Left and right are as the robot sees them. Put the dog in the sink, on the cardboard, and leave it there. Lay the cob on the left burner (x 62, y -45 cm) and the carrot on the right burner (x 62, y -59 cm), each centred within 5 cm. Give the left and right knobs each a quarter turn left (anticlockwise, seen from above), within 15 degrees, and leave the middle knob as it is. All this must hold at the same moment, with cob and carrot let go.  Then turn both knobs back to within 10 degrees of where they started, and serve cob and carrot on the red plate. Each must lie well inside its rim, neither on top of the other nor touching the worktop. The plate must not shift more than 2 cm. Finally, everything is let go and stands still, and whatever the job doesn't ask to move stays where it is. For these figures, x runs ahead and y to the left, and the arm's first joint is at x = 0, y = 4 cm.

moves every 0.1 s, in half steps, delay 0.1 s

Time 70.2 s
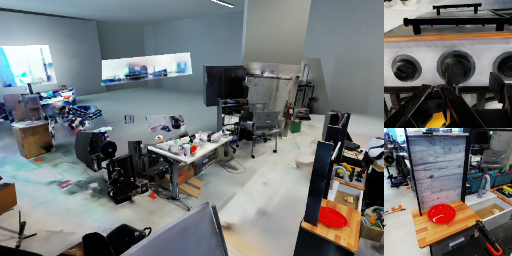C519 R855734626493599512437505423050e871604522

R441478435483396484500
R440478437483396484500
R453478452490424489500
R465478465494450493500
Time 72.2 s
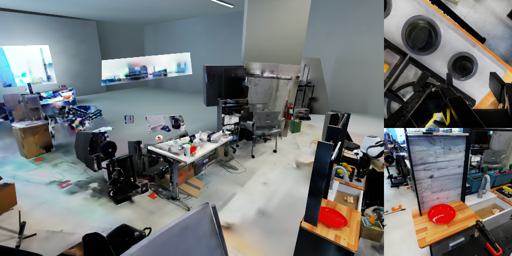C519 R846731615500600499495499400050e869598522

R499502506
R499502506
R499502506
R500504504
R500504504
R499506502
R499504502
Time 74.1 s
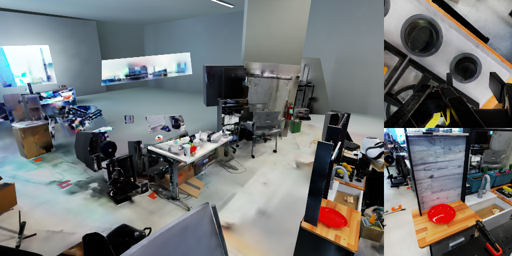C519 R845735615500600499494499400050e869602522

R506542507
R505528509
R505518509
R505510509
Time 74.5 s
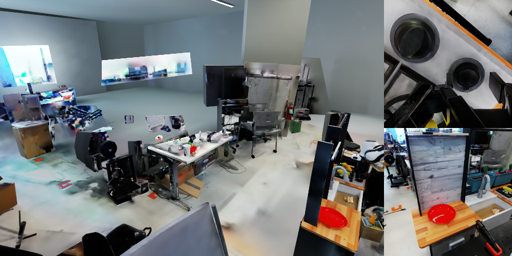C519 R845741615499600498494498400050e868607522

R506504507
R507502505
R507502505
R507502503502496496460
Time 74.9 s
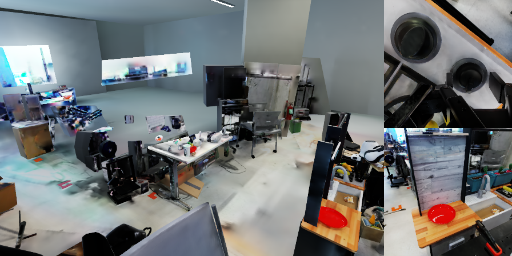C519 R845742616499600499494499400050e868608522

R506502502501498498460
R504502502501498498460
R502502501500500500464
R502502501500500500463
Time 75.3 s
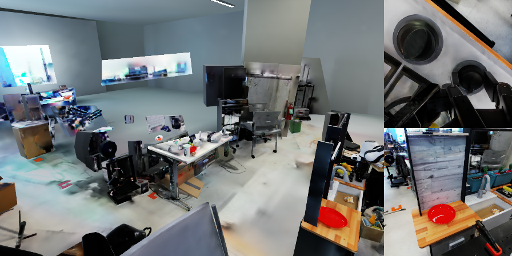C519 R846742616500600499495499400037e868608522

R502502501500500500463
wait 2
R502502501500518500490
R501502503500536500490
R501502503501578498490
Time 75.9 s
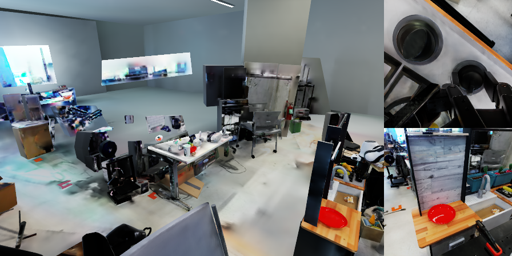C519 R846742616500600499492499400037e867608522

R502502501503612499490
R502502501503640499490
R502502501503656499490
R502502501503662499490
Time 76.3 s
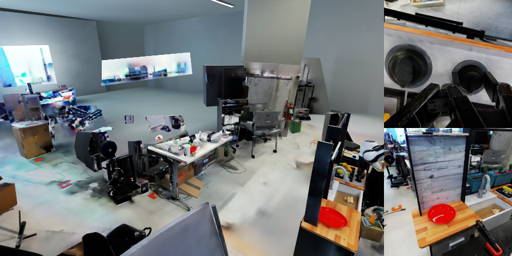C519 R846742616500600498444499417037e864608522

R502502501503666499490
R502502501503640497490
R503502499503616497490
R503502499503576499490
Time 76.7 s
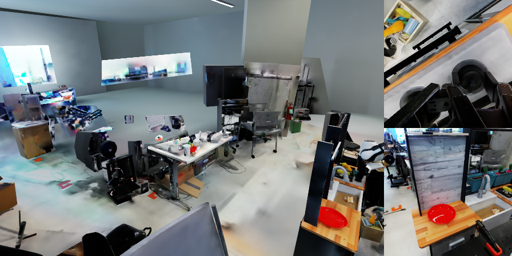C519 R845742616500600498403500478037e859608522

R503502499503548499490
R503502499502528501490
R503502499502518501490
R503502499502514501490
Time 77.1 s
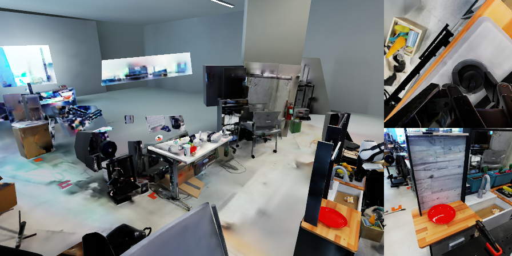C519 R845742616501600499400501499037e857608522

R503502499502512501490
R503502499502508501490
R503502499
R503502499
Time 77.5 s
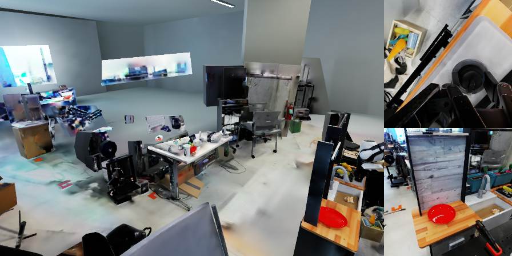C519 R845742616501600499400501504037e857608522

R503502499
R503502499502502501514
R503502499502502501514
R503502499502502501514
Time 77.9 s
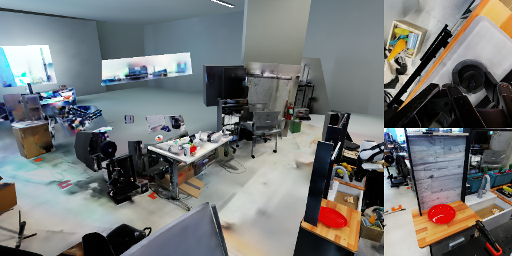C519 R845742617500600499400501504040e857608522

R502504494502502501507
R501502492
R500500491
R501498492
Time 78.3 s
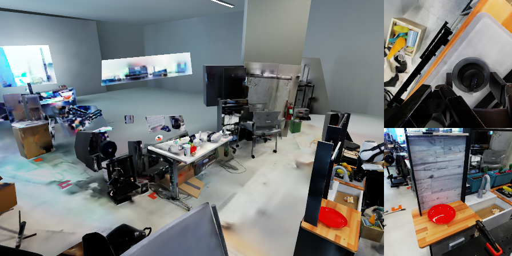C519 R846743617500600501400500505051e857608522

R500494496
R500494496
R500494496
R500494496
R499464497
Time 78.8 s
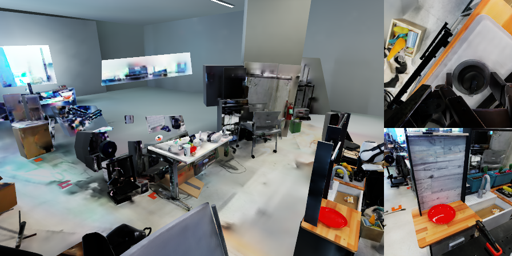C519 R846743617500600500400500505051e857607522

R498434499
R485414515504478502500
R472404525509458504500
R458422536515432506500
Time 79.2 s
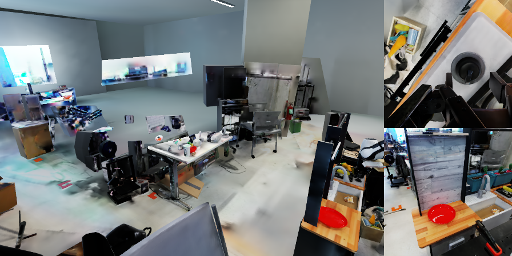C519 R845737618500600501400500505051e857603522

R451442542518414508500
R452462547522404510506
R454474550524400510506
R457478553524400510506
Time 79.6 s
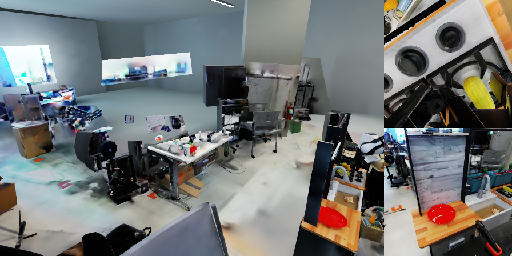C519 R836725624493599510407497464054e859596521

R459480559524404510500
R474490550518432508500
R491502542514458504500
R505512535510478502500
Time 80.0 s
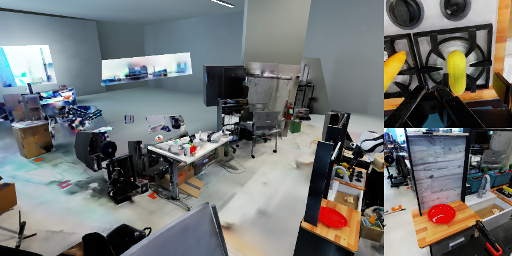C519 R829720628483598513429497430058e864597522

R507516529506488501500
R508514527506492501500
R510512528506494501500
R510508528506496501500
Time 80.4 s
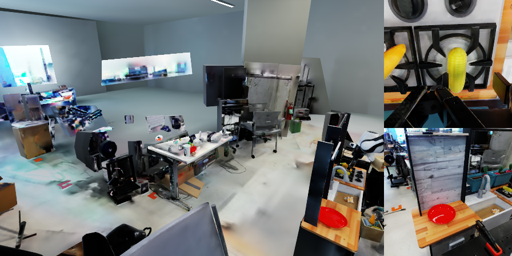C519 R829721629482598513434498425058e865598522

R510500528
R507492525
R503488519
R498488510
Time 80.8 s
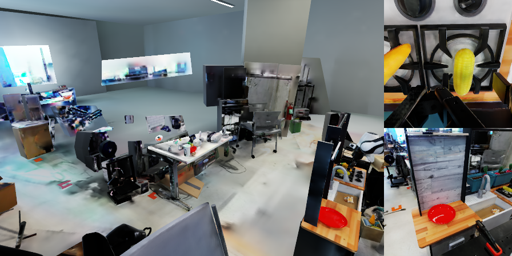C519 R830723631482597515435499424058e865602522

R497492501
R497498497
R499500493
R501500494
